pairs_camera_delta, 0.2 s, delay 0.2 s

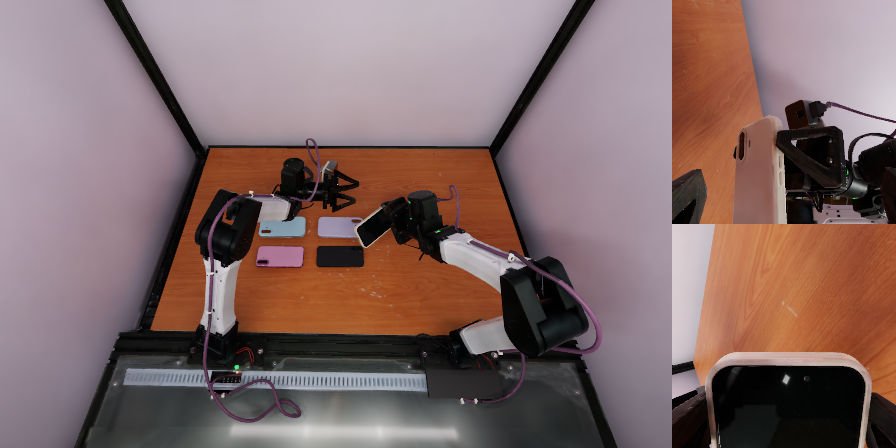R 160 -24 883, -35 -25 90, 43 81 39, 75. L 51 -92 875, 100 4 3, 4 -43 -90, 88. Camera 851, -2 -52 -85

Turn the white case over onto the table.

R: position x=-24 y=-37 z=-6 rotation rx=+15.5 ry=-12.5 rz=+6.3 grip=-41 | L: position x=+19 y=-1 z=+5 rotation rx=-7.0 ry=+1.7 rz=-5.3 grip=+1
